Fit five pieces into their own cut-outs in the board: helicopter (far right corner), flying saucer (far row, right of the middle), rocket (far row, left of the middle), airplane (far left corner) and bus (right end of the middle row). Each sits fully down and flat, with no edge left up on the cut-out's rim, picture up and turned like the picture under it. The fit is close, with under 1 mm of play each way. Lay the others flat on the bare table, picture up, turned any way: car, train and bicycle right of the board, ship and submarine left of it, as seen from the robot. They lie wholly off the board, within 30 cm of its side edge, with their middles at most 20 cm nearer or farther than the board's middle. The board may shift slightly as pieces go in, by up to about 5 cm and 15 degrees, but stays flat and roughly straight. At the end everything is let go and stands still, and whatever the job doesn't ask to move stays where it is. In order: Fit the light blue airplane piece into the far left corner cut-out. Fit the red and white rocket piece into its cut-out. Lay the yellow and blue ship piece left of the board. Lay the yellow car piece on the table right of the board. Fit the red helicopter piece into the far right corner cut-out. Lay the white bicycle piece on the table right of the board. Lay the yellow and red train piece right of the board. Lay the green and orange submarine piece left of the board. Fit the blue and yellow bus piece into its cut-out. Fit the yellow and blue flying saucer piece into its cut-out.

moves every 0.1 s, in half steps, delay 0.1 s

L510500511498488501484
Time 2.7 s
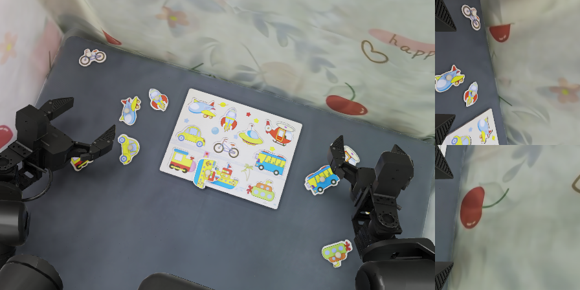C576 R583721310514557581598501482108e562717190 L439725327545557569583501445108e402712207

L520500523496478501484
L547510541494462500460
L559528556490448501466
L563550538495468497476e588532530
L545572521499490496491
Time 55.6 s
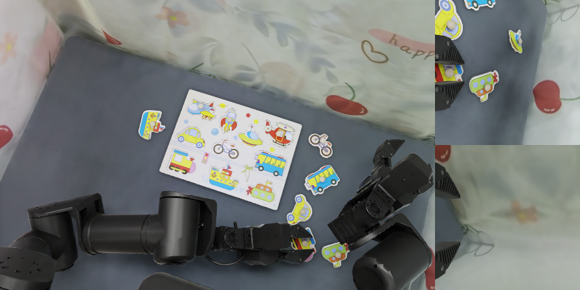C576 R605716298563553557567500426063e568715189 L555750254578563502503500400025e422717255

hold
hold
hold
R496502493 L499482503
R491506484 L495462504
R484512476499502503500 L466444530501488497500
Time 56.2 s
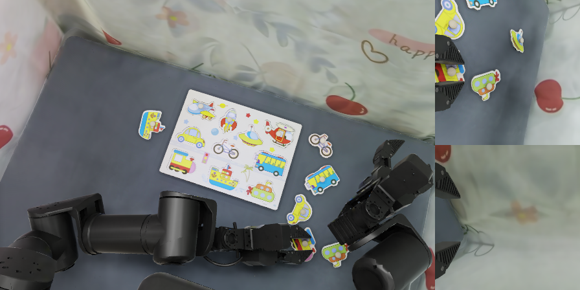C576 R605716297563553557567500426063e567715187 L554748253577564501503499400025e420716254

R480516471 L434438556501478497500
R473522463 L403456570499470498509
R467528452497502503500 L394468580501466497509
R463532445495502504500 L386482582500466500512
R462530443497502503500 L386482582500466500508
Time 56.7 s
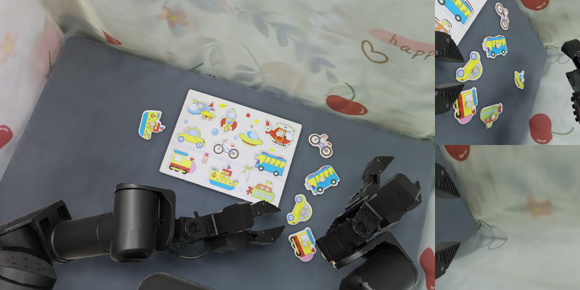C576 R599721288563555555566500425063e563714177 L531738271575563521527500404034e405714246

R459534440496502506500 L383482585502466499510
R456536437496502506500 L384484581499466498507
R458534436497504503500 L382486583500466500510e431462432
R454536437496502506500 L380486584501464502507e445464430
R454536437496502506500 L382484582502464499510
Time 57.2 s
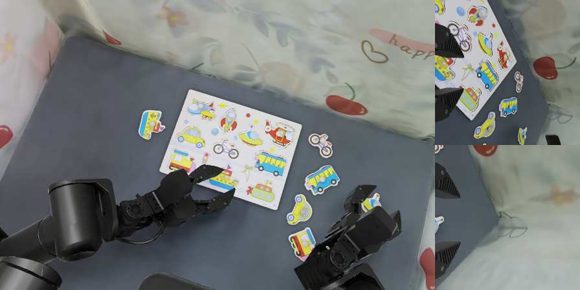C576 R589728273563558552563500423063e557710160 L502734292565562543555500416048e386706231

R458534436495502504500 L380486584502466499507
R456536437495502504500 L379490580500466500510
R456534439496502506500 L379486585501464502507
R458534442496502506500e497460446 L380486584501466502508
R463530447e501460453 L379484587503466501505
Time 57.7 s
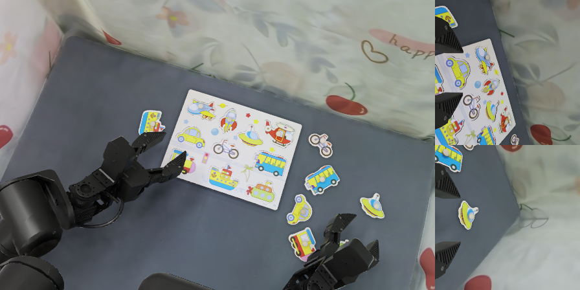C576 R581735260563560549561501421063e553703146 L476731310552562559575500434059e380700219

R468528454494500502500 L380486584500466500500
R469528458495500504500 L384486581500466500500
R479524469 L398484574502470499500
R484524476 L415484562502474499500
R491520484 L441488543502482499500
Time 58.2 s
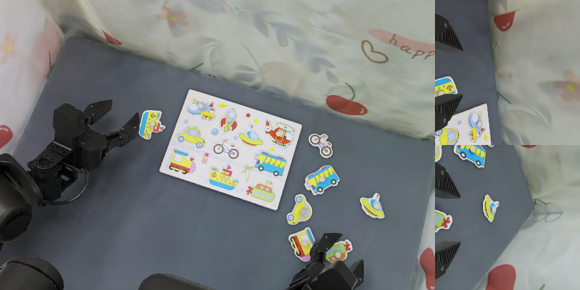C576 R574741250563562547560501420063e552696138 L447728330532562571591500459063e382701216

R494518489 L461490530502488499500
R496510495 L484496514
R497504497 L494496506
hold
hold
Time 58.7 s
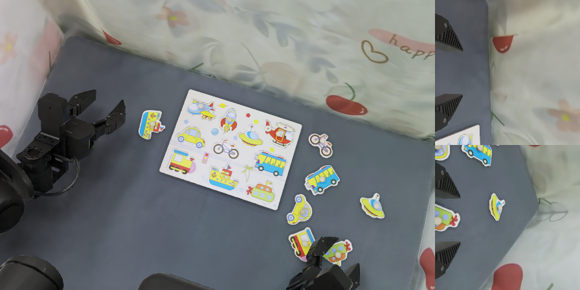C576 R574743249562562547560500420063e552695137 L442727334528562574593500464063e384703217

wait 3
R497516497498502501465
R496530495498502501465
R497534499499500503472
R500530500500500500489
R503516501500502500468
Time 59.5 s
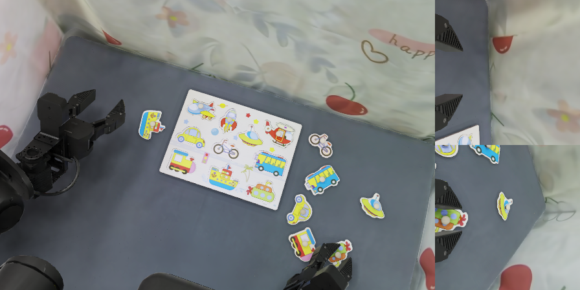C576 R573749248562563546560500420030e551695137 L442727334529562573593500464063e384703217

R501506502500502500470
R501500502500500500480e509502503
R501500502500500500489e509502503
R501498502500500500489
R501500502500500500489
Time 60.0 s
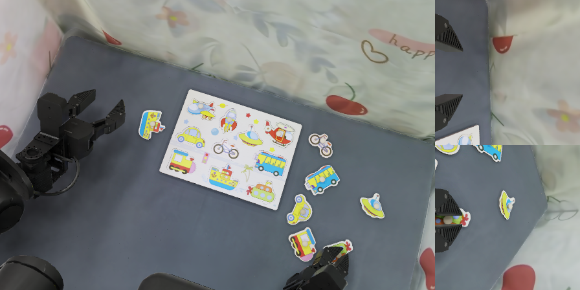C576 R573750248562563546560499420012e552695137 L442727334529562573593500464063e384703217

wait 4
R496480501
R494460502500498500490
R452450527503480501490
R413454544503464501490
R383472560503454501490
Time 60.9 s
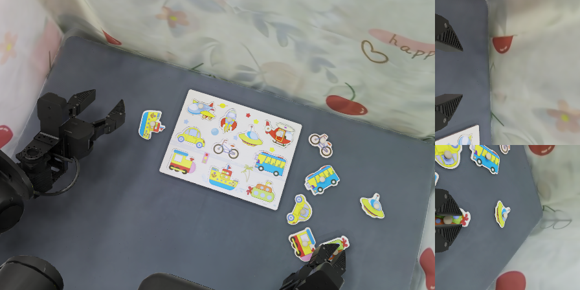C576 R564742252556564553569499428012e554696138 L442727334529562574593500464063e384703217

R427486541502470499490
R475494515500490500490
R499498503e493500498
hold
hold
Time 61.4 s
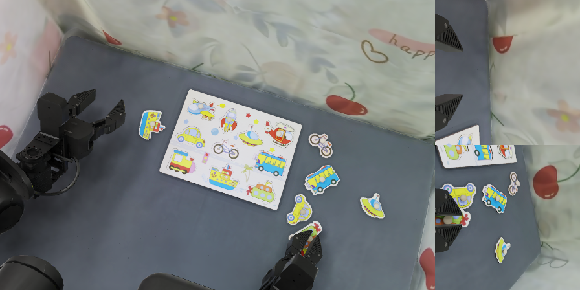C576 R555740258549564560578500437012e556698141 L442727334529562574593500464063e384703217

hold
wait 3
R493498504500498500490
R485498507500494500490
R478496511503492501490
R478496511502492499490
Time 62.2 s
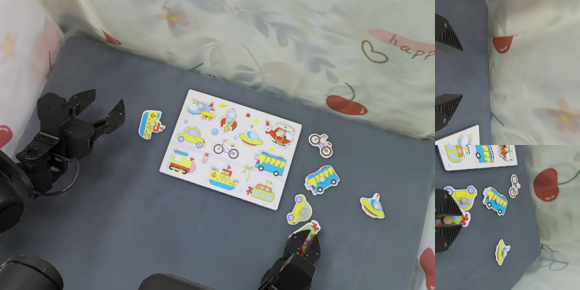C576 R553740258547564561579499439012e555698141 L442727334529562574593500464063e384703217

R486498509
R493500504
hold
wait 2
R493500504500496500490
R495500504
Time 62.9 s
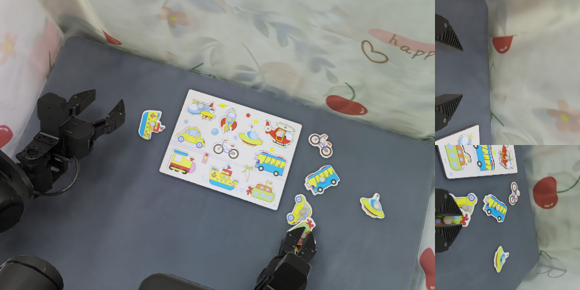C576 R551740259546563563581499441013e556699142 L442727334529562574593500464063e384703217

R496500501
hold
hold
R488500534501492502490
R478500566501484502490
R455494606502474499490
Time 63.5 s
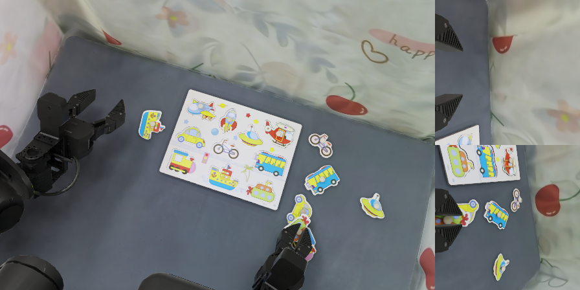C576 R548741265540564565585500447013e556703149 L442727334529562574593500464063e384703217

R428494625502462499490
R402490623504454501490
R391488610504452501490
R378492589502450499490e517532614
R374490576502450499490e520522611
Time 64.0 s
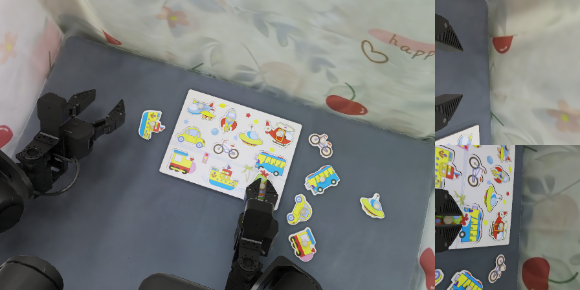C576 R523741291512564576599500485013e555715174 L442727334529562574593500464063e384703217

R368492561504448499490
R367492549504448501490
R360494536502448499490
R360494530502450499490
R356494525502448499490
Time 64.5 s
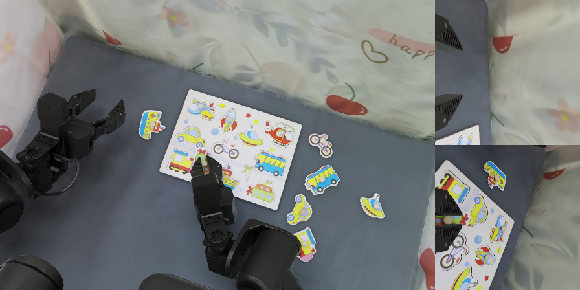C576 R488740302476563574595500531013e557717198 L442727334529562574593500464063e384703217

R357498520502448499490
R367508517502454499490
R379518515501458497490
R419532510501472497490e504474570
R459538509502486499490e512480542
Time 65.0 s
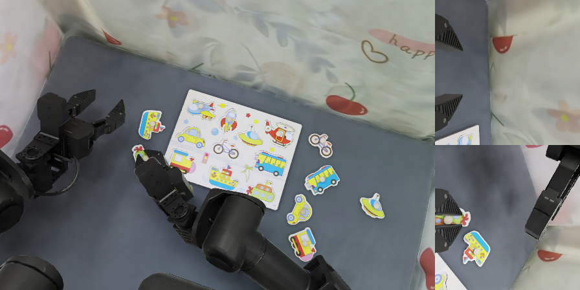C576 R456744305450563560577501564013e555713218 L442727334529562574593500464063e384703217

R490540501499494498490
R500528500
R501510502502500499514
R503504501501500497514
R500502500499500498512e508494510
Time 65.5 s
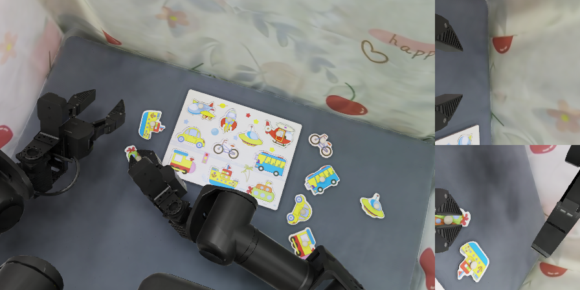C576 R455749306449563558575500566020e556711222 L442727334529562574593500464063e384703217

R500500500500500500506e508494510
hold
R503502501
hold
hold
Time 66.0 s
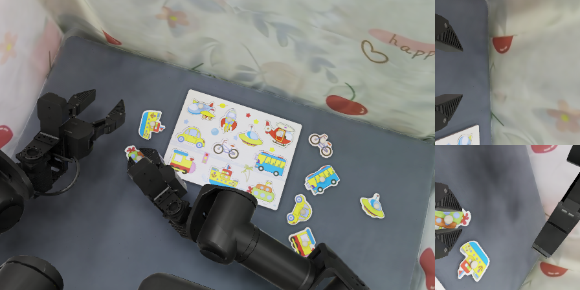C576 R455749306449563558575500566025e557711223 L442727334529562574593500464063e384703217

hold
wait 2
R504482499
R506464500
R546444504501514502500 L519502494500504500500
R583436504503526501500 L536504488498508501500
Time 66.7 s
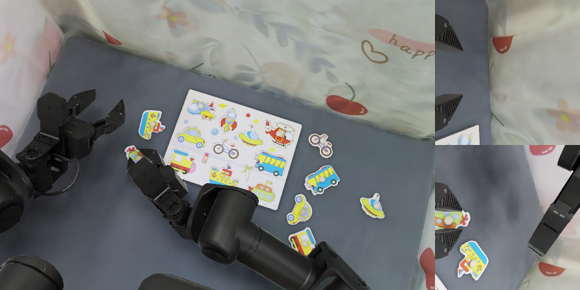C576 R458743306451563560577499563025e558711221 L443727334529562573593500463063e384703219

R616452495501534502509 L570506477499516503500
R630468492499540503509 L597508470499520503500
R640480491498542501512e539510432 L618512461499524503500
R638482490500542500508e539506434 L625512458499526503500
R642480495500542500510 L628514455499528503500
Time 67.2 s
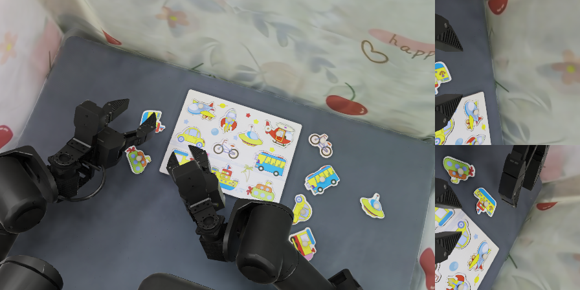C576 R491734305475563574594499533037e565714208 L466730326539564566586501448063e388707226

R638480490499540503507 L631512456498528501500
R643480492501542502509 L631514456496526501500
R643482492500542500506 L630512459497526503500
R640482491500542500509 L633510456499528503500e559522571
R641480493500542500507 L631510456499528503500e559514571
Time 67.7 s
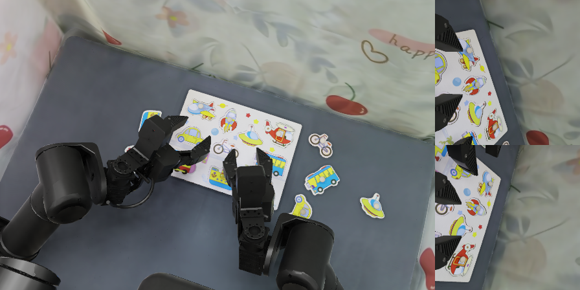C576 R526729303502562578600500497048e570714194 L499733315552566554571502430063e400713241

R642480491500542500510e491502461 L630514454497528503500
R642478491502542499507e485506467 L629514457499526503500
R640480489501544502509 L627514458499526503500
R640480491500542500507 L628516453497528503500
R643478492500542500507 L627514458497528503500e578488563
